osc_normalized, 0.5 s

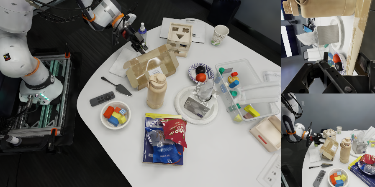R 531 157 147, 60 -74 -30, -14 28 -95, 62. Camera 468 -508 918, 3 46 -88, 100 -6 0

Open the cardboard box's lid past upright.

[0.020, -0.026, -0.092, 0.128, 0.137, -0.161, -0.19]
